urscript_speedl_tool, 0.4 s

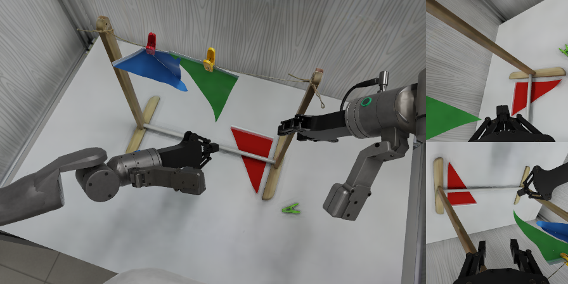R 144 521 244, -44 86 27, -89 -46 2, 38. L 5 646 268, 83 40 39, 3 66 -75, 0. Camera 897, 0 92 40, 100 0 0

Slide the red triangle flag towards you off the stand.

speedl(in_tool([0.013, -0.034, 0.045, 0.04, 0.05, -0.35]), a=5) # right
rq_move(120) # right
speedl(in_tool([-0.018, 0.024, 0.027, -0.08, -0.09, -0.21]), a=5) # left
rq_move(255) # left
